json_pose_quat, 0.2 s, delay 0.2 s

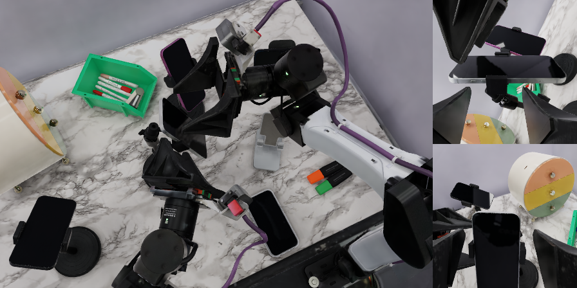R 382 -80 313, 22 97 12, 95 -18 -25, 90. L 325 -39 268, 82 -58 1, -28 -40 -87, 64. Camera 121 -16 853, 30 -15 -94, -41 -91 1
{"right": {"position": [0.382, -0.080, 0.313], "rotation": [0.539, -0.566, -0.345, -0.520], "gripper": 0.090}, "left": {"position": [0.325, -0.039, 0.268], "rotation": [0.156, -0.470, 0.524, -0.693], "gripper": 0.064}}

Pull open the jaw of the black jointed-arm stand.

{"right": {"rotation": [0.539, -0.567, -0.344, -0.520]}, "left": {"position": [0.324, -0.041, 0.268], "rotation": [0.149, -0.470, 0.522, -0.696]}}
